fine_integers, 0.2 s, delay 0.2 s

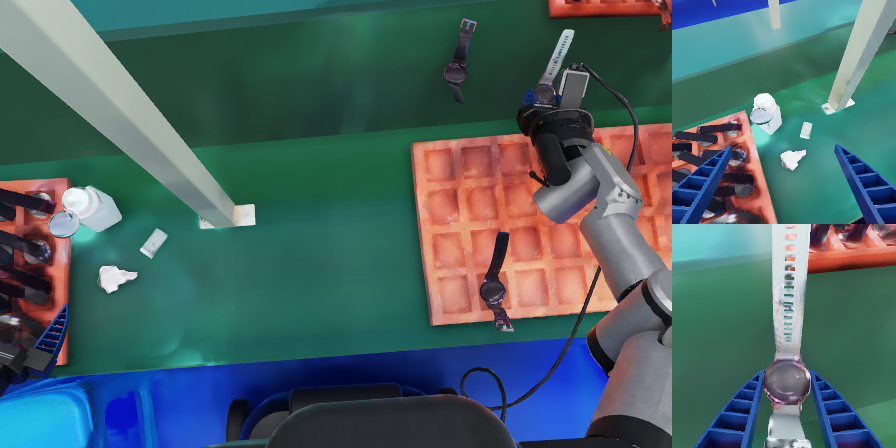R 579 -426 16, 76 -16 -63, -20 -98 0, 44. L 251 418 240, 77 -30 -56, -37 -93 -2, 102. Camera 182 -4 1040, 18 -1 -98, -8 -100 0
57943,-42590,1646,27468,-2746,13038,4384,25123,41757,23965,25829,-5135,13836,10213

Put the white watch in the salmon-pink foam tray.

56961,-42637,3459,27453,-2722,13082,0,25123,41757,23965,25829,-5135,13836,10220
